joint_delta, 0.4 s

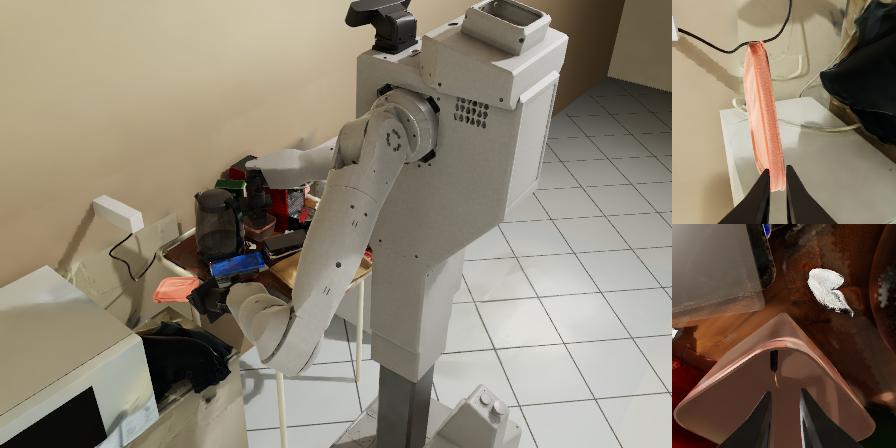R joints -37 -13 50 54 70 18 71, 668 -95 65, 13 -11 -99, 63 78 0, 18. L joints -29 59 -18 -110 -32 29 -10, 441 385 176, 91 4 -41, -41 -2 -91, 10. Torso joints -157. Base. Head -12 65. Camera -685 1224 1337, 50 -65 -56, -79 -61 0

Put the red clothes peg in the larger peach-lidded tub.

R519455488638510443584507 L500500500500500500500490 B500500500 E500500
